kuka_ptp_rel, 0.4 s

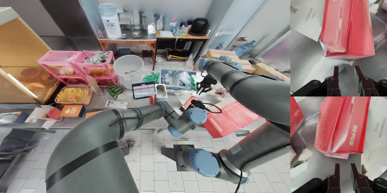R joints -102 -117 -86 -95 100 -161, 495 -502 130, -40 27 -88, 56 83 0, 18. L joints -147 -116 -102 -24 97 -15, 302 -340 128, 36 -32 -88, -66 -75 0, 26. Camera 76 1 768, 52 0 -86, 0 -100 0

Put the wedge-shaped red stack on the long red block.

R: PTP_REL {A1 0.39, A2 -0.30, A3 -4.32, A4 4.70, A5 0.18, A6 0.37}
R: GRIP(18.9)
L: PTP_REL {A1 0.45, A2 -4.07, A3 1.20, A4 2.90, A5 -0.21, A6 0.39}
L: GRIP(25.8)
